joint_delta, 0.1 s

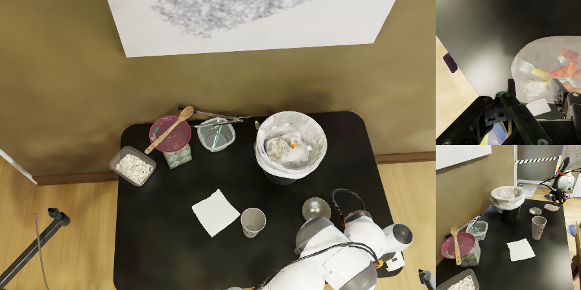R joints -47 35 -13 -121 16 154 43, 271 -496 56, -1 0 -100, 90 -44 -1, 44. Camera -23 97 1602, 46 0 -89, 0 -100 0

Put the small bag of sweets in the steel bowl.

R494512505513510499506499
